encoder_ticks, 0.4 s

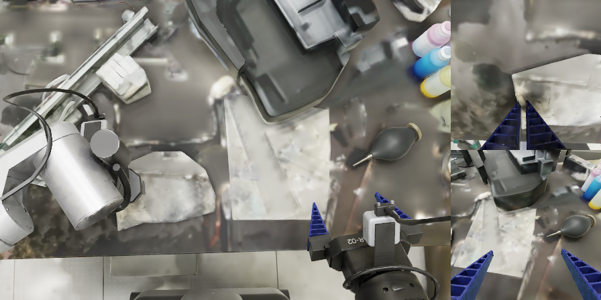R joints 47 -22 13 -142 -7 31 -87, 240 -229 115, 79 11 -60, 15 -99 1, 103. L joints -28 39 -45 -108 42 92 28, 260 160 14, 0 0 -100, 11 -99 0, 9. Camera 214 7 851, 15 -5 -99, -1 -100 5
2588,1796,2191,437,1965,2396,1060,103,1727,2497,1536,817,2520,3092,2368,9

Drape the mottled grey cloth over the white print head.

2588,1796,2191,437,1965,2396,1060,103,1676,2496,1540,788,2558,3152,2398,0
